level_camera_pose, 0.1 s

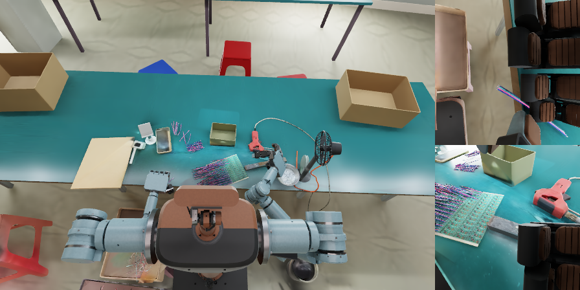R 256 1097 624, -75 58 31, -65 -61 -46, 144, tips -79 -43 124, -125 -203 92, -100 -217 86, -14 -82 62, 5 -92 53. L -263 1217 510, -3 100 -3, -29 2 96, 0, tips -72 87 95, -66 99 98, -38 89 79, -12 82 62, 8 92 54. Camera 1219, 1 85 53, 100 -2 0
R564774406425558531435439454144t500500500i500500500m500500500r500500500l500500500 L434804377497600497471502596000t500500500i500500500m500500500r500500500l500500500

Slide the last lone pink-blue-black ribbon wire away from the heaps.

R564773407425558531435440454145 L434803377496600496471503596000t500500501
